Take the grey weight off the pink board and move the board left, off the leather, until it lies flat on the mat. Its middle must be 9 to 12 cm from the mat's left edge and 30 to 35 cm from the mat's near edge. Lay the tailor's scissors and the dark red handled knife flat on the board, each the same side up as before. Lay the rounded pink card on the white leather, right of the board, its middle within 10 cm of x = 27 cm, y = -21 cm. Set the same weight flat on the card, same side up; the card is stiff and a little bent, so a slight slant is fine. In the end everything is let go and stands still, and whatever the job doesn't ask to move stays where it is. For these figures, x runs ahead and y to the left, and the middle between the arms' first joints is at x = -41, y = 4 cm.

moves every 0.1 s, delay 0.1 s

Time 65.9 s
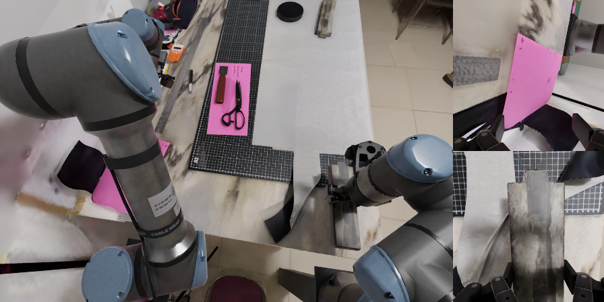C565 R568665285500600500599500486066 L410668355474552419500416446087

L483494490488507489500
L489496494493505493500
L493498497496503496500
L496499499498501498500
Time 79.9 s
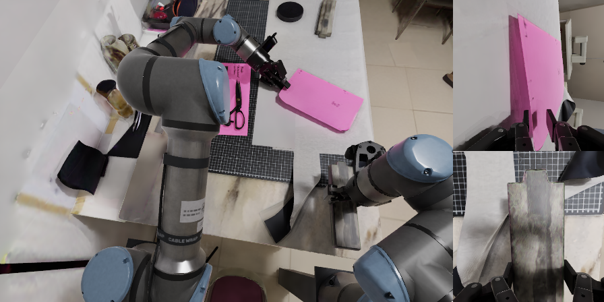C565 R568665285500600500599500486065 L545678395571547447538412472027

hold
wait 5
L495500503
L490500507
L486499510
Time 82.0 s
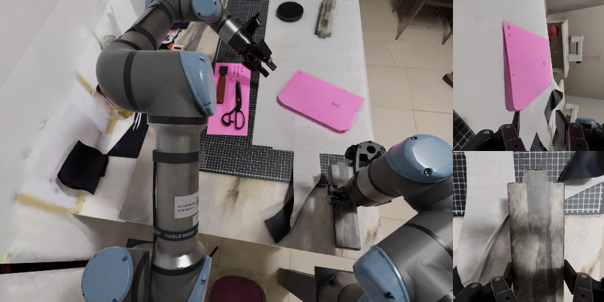C565 R568665285500600500599500486065 L529661400571547447538412472057

L468457500500500500524
L468457500501500500521
L475467500501500500514
L483476501
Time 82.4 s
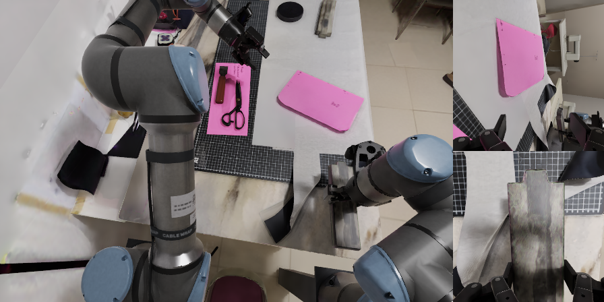C565 R568665285500600500599500486065 L520650400571547447538412473087

L490485501
L495491501
L497494501
L498496501
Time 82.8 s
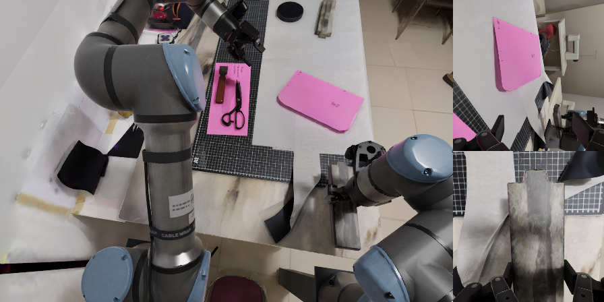C565 R568665285500600500599500486065 L518648400571547447538412472087

L499497501
L499498500
hold
hold
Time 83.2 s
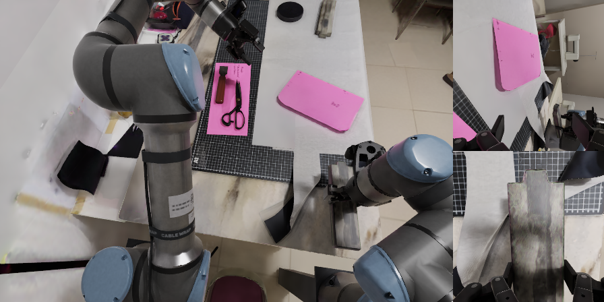C565 R568665285500600500599500486065 L518647400571547447538412472087

hold
hold
L501502500
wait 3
R500498502500499500490
R498495506500497500490
R496489514500494500490
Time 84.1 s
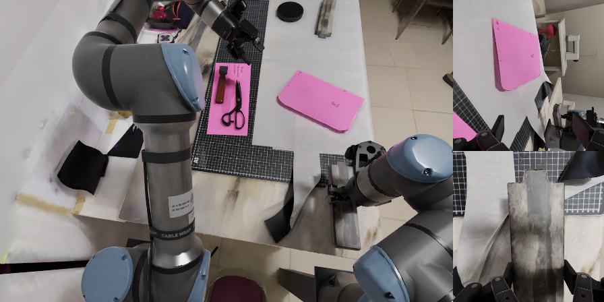C565 R568665285500600500599500487065 L518647400571547447538412472087

R493483523499491500490
R490477534499487500490
R488472545498483500490
R486470556498479501490
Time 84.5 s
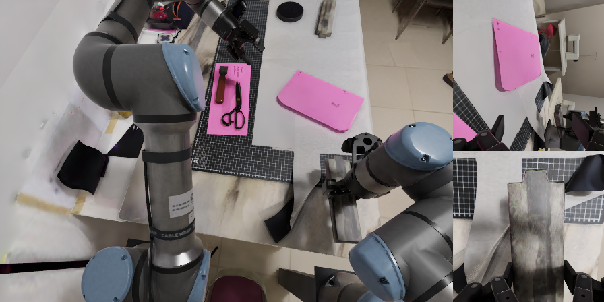C565 R567661291500600499600500495065 L518647400571547447538412472087

R486469568498476501490
R486472578498474502490
R488475588498472502490
R490481597498470503490
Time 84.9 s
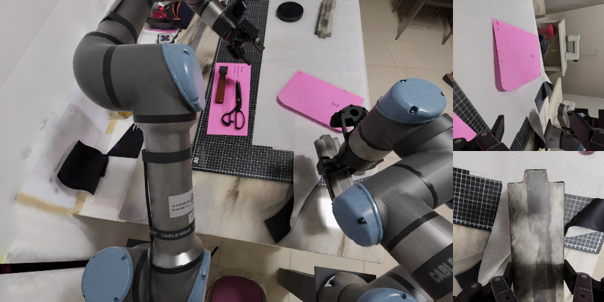C565 R564655304500600497599501512065 L518647400571547447538412472087

R494488604498468503490
R499497610498467503490
R504506613498467504490
R510515613498467504490
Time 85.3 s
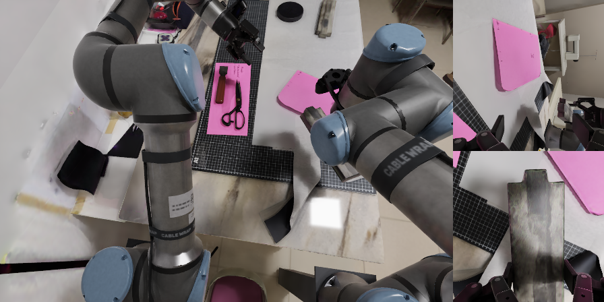C565 R561651332498600495591504541066 L518647400571547447538412472087

R515524611498468504490
R520532607499469505490
R524537600499471505490
R527541592499473505490
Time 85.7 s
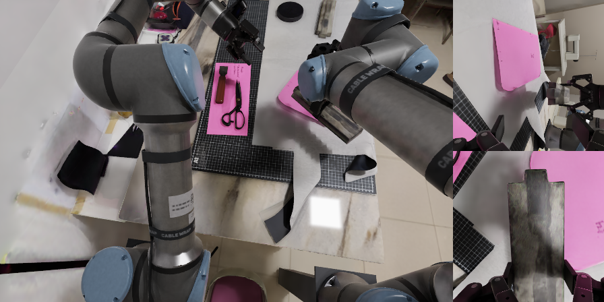C565 R565657358496600492577507563066 L518647400571547447538412472087

R528543583499475504490
R528542572500478504490
R526539560500481503490
R522533547500485503490
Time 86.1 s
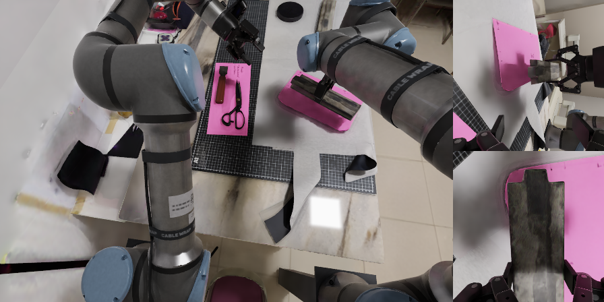C565 R570666375495599491564510576066 L518647400571547447538412472087

R517525534500489502490
R511516521500493502490
R507509512500496501490
R504504506
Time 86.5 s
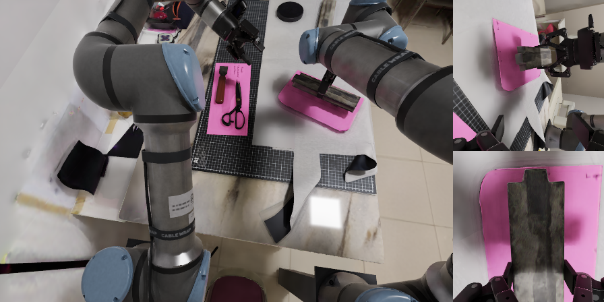C565 R575673385494599490555512583066 L518647400571547447538412472087

R502502503
R501500502
hold
hold
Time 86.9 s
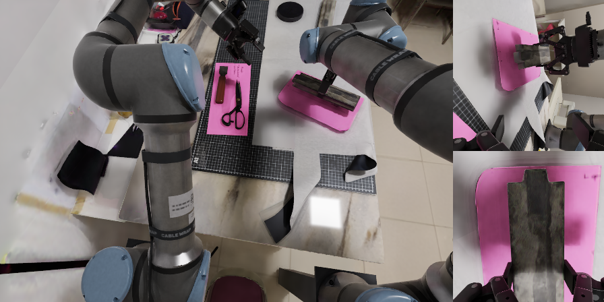C565 R575673385494599490555512583066 L518647400571547447538412472087

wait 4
R499506499
R499512500500502500490
R499518500500503500490
R499523499500504500490
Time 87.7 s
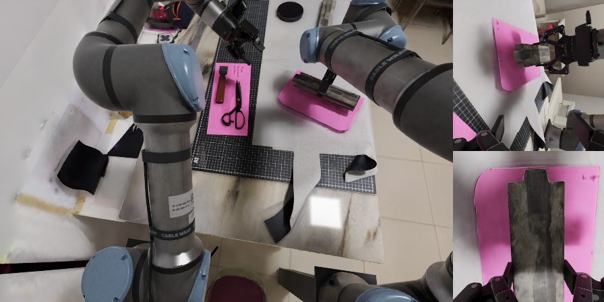C565 R575674386494599490555512583066 L518647400571547447538412472087

R498523498500503500490
R498523498
R498519498
R499515498
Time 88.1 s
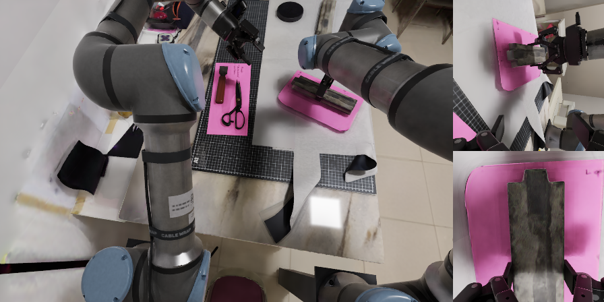C565 R575679386493599491557511581066 L518647400571547447538412472087

R499510499
R499507499
R499504499500500500522
R499503499500500500522
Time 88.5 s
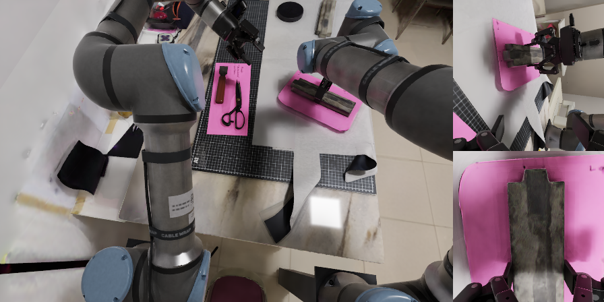C565 R575681385493599491557511581066 L518647400571547447538412472087

R499502499500500500522
R499502499500500500522
R499501499500500500522
R499502498499500500506
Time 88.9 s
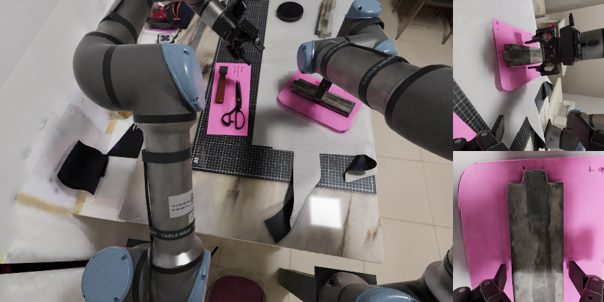C565 R575682386493599491557511581088 L518647400571547447538412472087

R499501498
hold
hold
hold
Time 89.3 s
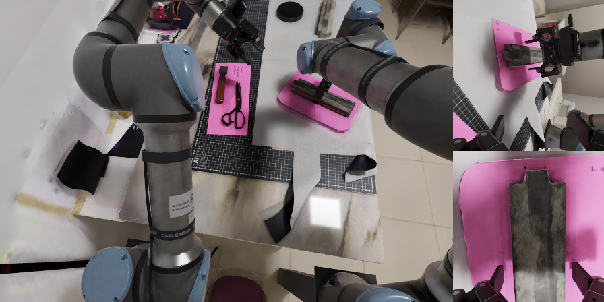C565 R574682385493599490557512581087 L518647400571547447538412472087

hold
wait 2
R501496502
R501492502
R502480502
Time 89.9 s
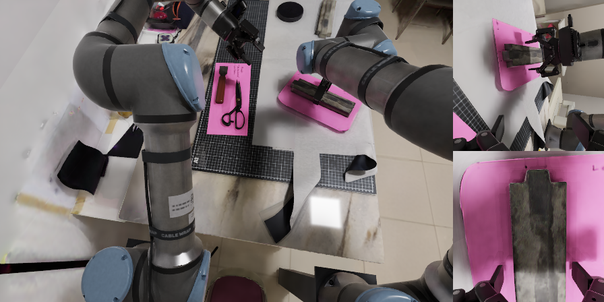C565 R574682385493599490557512581087 L518647400571547447538412472087

R503469503
R503450503
R503436502
R502426501
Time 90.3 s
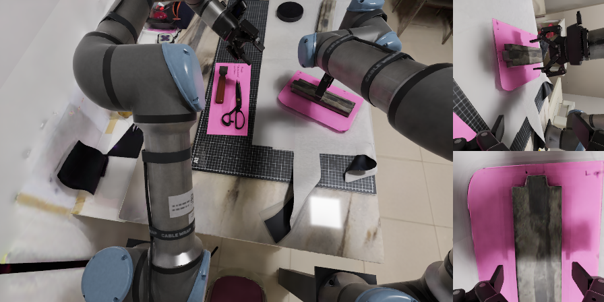C565 R575674386493599490557512581087 L518647400571547447538412472087

R501420501
R501436500
R501455500
R501473500
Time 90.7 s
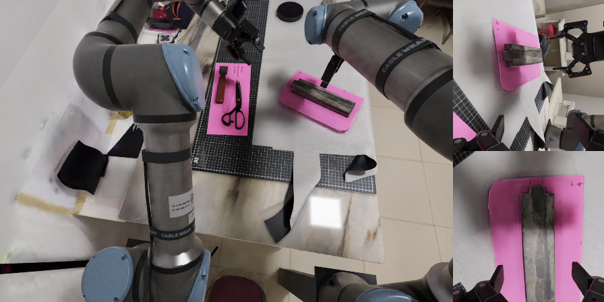C565 R575657386493599490557512581087 L518647400571547447538412472087

R501485500
R501492500
R501495500
R501498500
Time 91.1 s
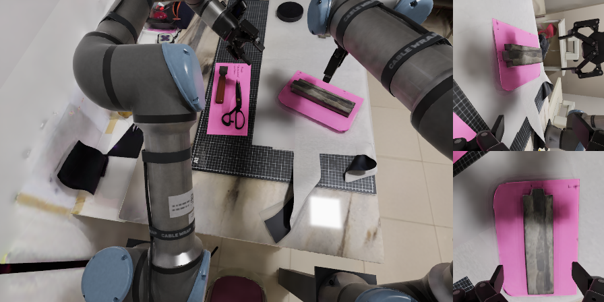C565 R575654386493599490557512581087 L518647400571547447538412472087

hold
R501502500
R500503500
R500503500
R500503500
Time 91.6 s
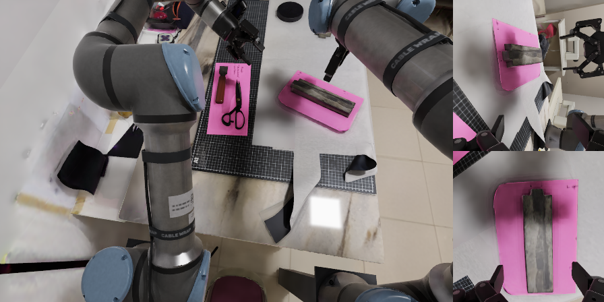C565 R575653386493599490557512581087 L518647400571547447538412472087

R500503499
R500502499
hold
hold
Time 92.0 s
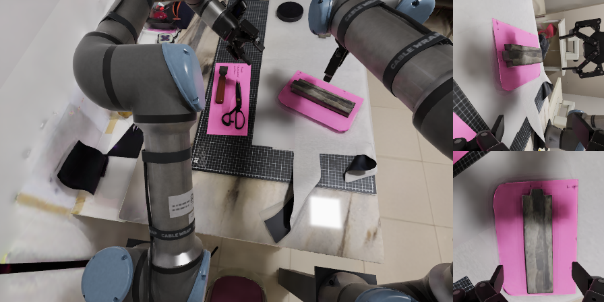C565 R575654386493599490557512581087 L518647400571547447538412472087

hold
hold
hold
hold
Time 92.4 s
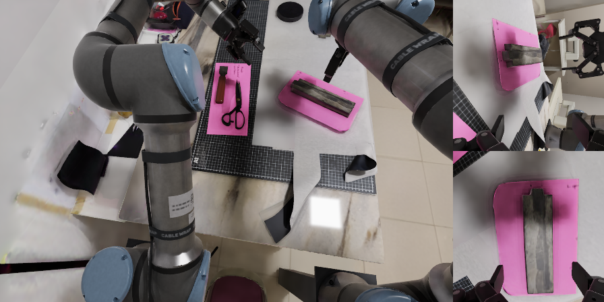C565 R575654386493599490557512581087 L518647400571547447538412472087

hold
hold
hold
hold
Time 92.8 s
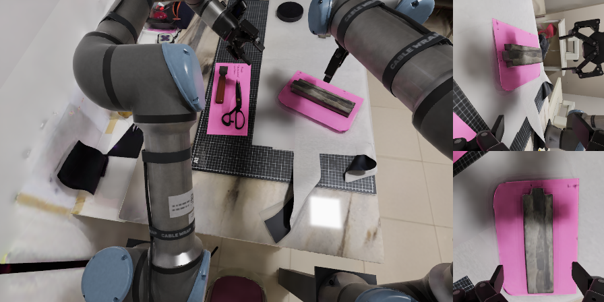C565 R575654386493599490557512581087 L518647400571547447538412472087

hold
hold
hold
hold
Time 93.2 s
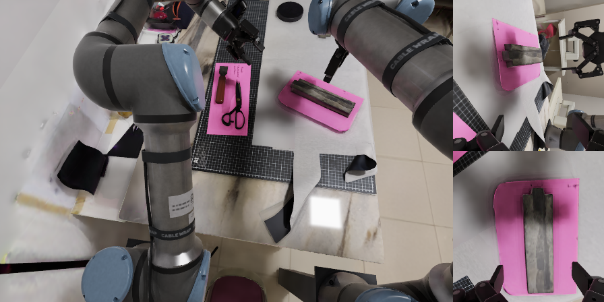C565 R575654386493599490557512581087 L518647400571547447538412472087

done
